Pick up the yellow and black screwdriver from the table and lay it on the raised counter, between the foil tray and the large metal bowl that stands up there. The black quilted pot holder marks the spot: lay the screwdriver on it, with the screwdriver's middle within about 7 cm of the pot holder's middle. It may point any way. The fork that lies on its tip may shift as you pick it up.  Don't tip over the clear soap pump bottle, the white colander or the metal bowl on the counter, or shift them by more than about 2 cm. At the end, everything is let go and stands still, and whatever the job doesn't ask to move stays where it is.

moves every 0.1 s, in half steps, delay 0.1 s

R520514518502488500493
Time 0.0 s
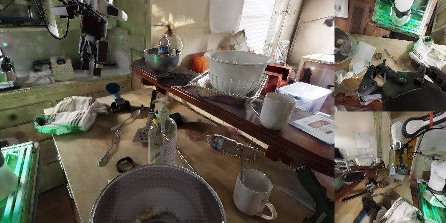C527 R439547403483597483434502575088e354459348

R537530537506474498493
R545536543506470498495
R555544549506464500494
R563546551504460500494
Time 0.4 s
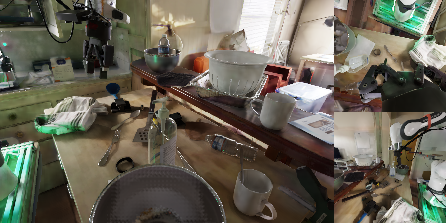C527 R444552409486598485426500567081e358458351

R561538547504462498494
R565538551504460498493
R569538555506458498493
R563532551504462498495
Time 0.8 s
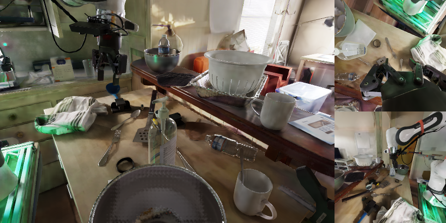C527 R451559416490599486415499552067e366457356

R567536553504460498494
R571538555506458498494
R565536549506462498494
R567540549506460500494
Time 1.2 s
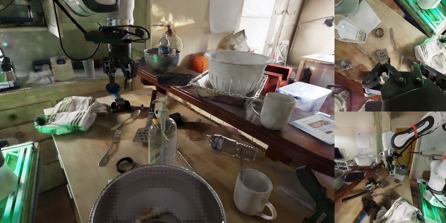C527 R459565424494599488407499536061e375457361

R569544551506458498493
R565540549504462498494
R565546549504460498493
R565550553504458498493
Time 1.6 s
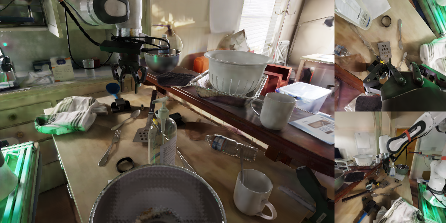C527 R467572431497600491402498518054e383459367

R561546547504462498493
R563552547506460498500
R565558547506458496500
R559552543506462496500
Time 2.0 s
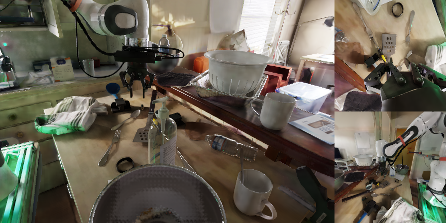C527 R474580437499600494400499499047e391461373

R557560543506462496500
R555560541506462496500
R553558537506462498500
R542540527504472498500
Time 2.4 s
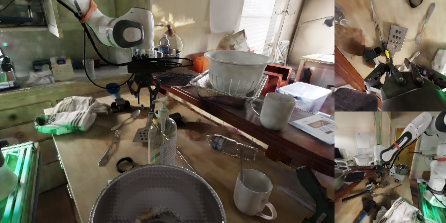C527 R479590443501600497402501481047e398465378

R538534521504476498500
R534528518504478498500
R532526516504480498500
R528524514504482498500
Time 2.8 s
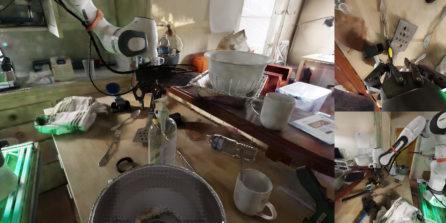C527 R483595445502600499404502471047e403468381

R526520514504484498500
R522518512504486500500
R522514512504488500500
R520514512504488500500
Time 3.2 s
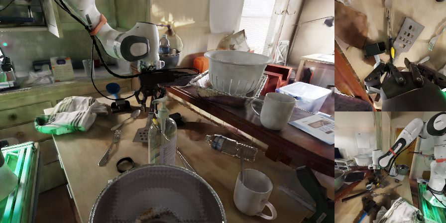C527 R484599446503600500406502466047e405469382

R520514514504488500500
R518510512504490500500
R516506512504492500500
R514500510
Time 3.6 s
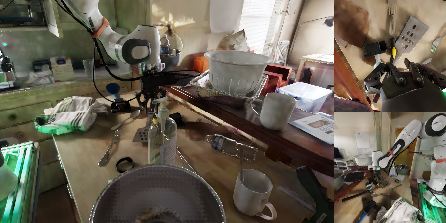C527 R485601447503600500407503463047e407470383

R512498508
R512496508
R510496506
R510498506
